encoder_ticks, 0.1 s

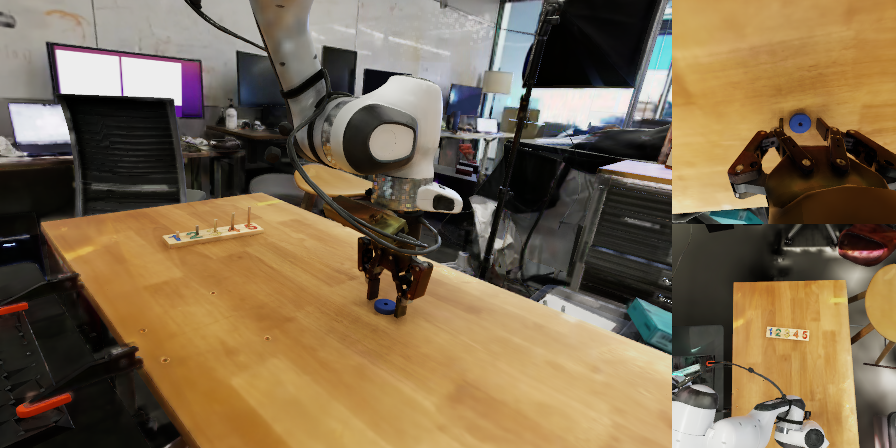R joints -22 39 7 -110 -9 149 -5, 594 -161 12, 0 -1 -100, 8 100 -1, 60. Camera 126 -507 334, 66 68 -32, 73 -68 8
1793,2488,2132,791,1949,3745,1996,60

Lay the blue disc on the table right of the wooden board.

1790,2471,2135,783,1952,3735,1999,70
